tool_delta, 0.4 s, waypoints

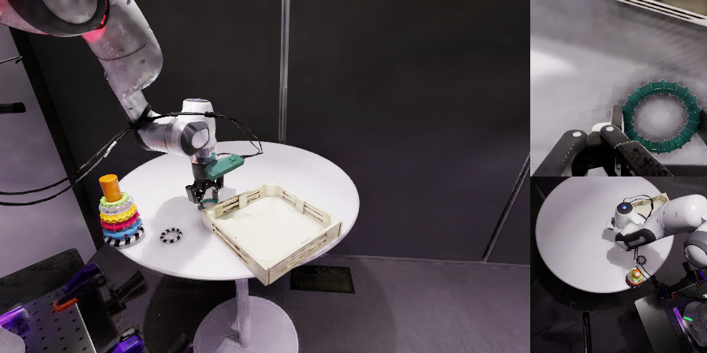R -188 520 762, 0 100 0, -60 0 -80, 64. Camera 528, 0 48 88, 100 0 0

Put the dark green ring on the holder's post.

R492525416500500497459
